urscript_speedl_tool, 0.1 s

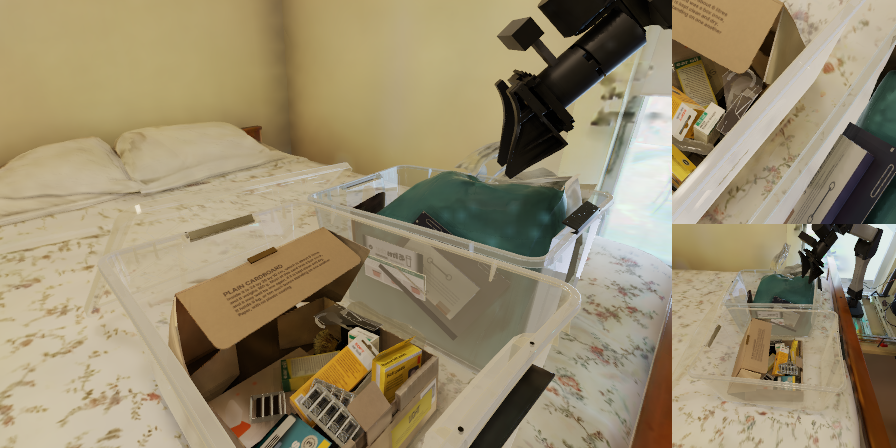R 251 138 511, -66 73 17, 20 -5 98, 53. Camera 445, -1 41 91, 100 1 0

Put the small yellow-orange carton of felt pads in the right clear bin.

speedl(in_tool([0.099, -0.196, 0.159, 0.47, -0.06, -0.65]), a=5)
rq_move(92)
